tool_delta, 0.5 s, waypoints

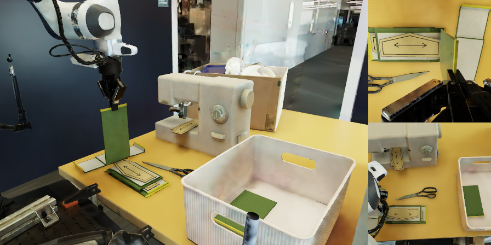R -236 260 894, 0 100 0, -73 0 68, 4. Camera 493, 0 33 94, 100 0 0

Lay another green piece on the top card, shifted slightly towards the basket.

R503491506501500501496
